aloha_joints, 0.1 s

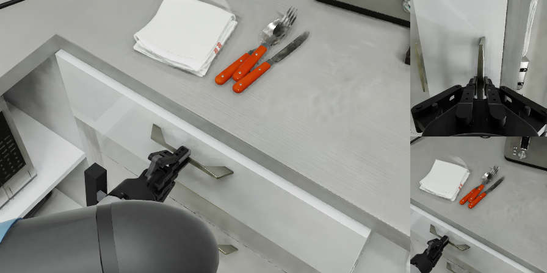R joints -179 -22 92 -235 -137 -79, 716 -31 -79, 67 -72 -18, 12 -13 98, 14. Camera 154 32 750, 58 -11 -80, -19 -98 0
[-3.120, -0.379, 1.607, -4.109, -2.390, -1.377, 0.16]

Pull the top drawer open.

[-3.086, -0.391, 1.647, -4.122, -2.426, -1.360, 0.00]
